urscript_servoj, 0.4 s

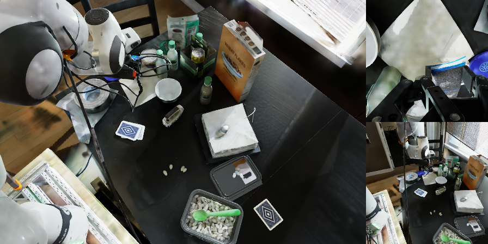R joints 11 29 15 -124 -19 163 8, 544 280 115, 18 11 -98, -56 83 -1, 48. Camera 233 -298 901, 33 29 -90, 66 -75 -1
servoj([0.1845, 0.5070, 0.2577, -2.1637, -0.3399, 2.8476, 0.1457])
rq_move(116)

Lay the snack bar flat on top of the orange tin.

servoj([0.4390, 0.5852, 0.0562, -2.0027, -0.3115, 2.8018, 0.6217])
rq_move(233)
